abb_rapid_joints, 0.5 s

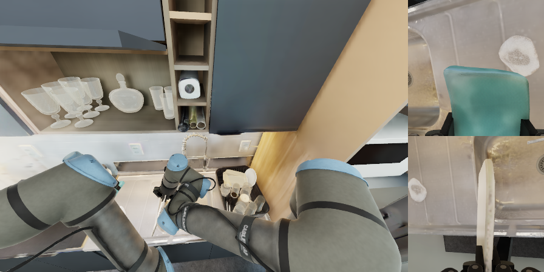R joints -33 -99 -113 -42 100 63, 387 165 462, 3 30 -95, -8 -95 -30, 10. L joints -45 -118 -96 -71 77 -126, 528 515 352, -4 -32 -95, 14 94 -32, 67. Camera 27 9 1157, 79 -8 -61, -8 -100 3
T_ROB_R: MoveAbsJ [-33.3,-99.1,-112.9,-42.1,99.9,62.8], vmax, fine, tool0;
T_ROB_R: g_MoveTo 9.6;
T_ROB_L: MoveAbsJ [-45.1,-118.3,-95.9,-70.6,77.2,-125.6], vmax, fine, tool0;
T_ROB_L: g_MoveTo 67.0;

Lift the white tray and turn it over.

T_ROB_R: MoveAbsJ [-33.6,-102.7,-112.2,-36.2,101.2,63.6], vmax, fine, tool0;
T_ROB_R: g_MoveTo 0.0;
T_ROB_L: g_MoveTo 26.8;
